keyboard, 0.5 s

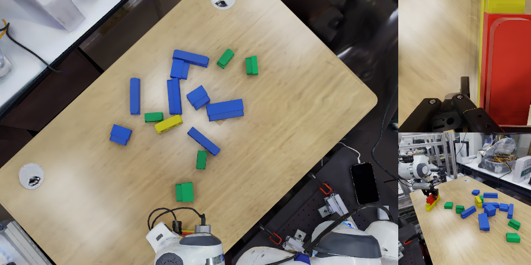R -69 1280 -259, 0 100 0, -5 0 -100, 56. Camera 1339, 0 100 7, 100 0 0

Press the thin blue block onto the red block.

> d6 r76 w28 e2 x1
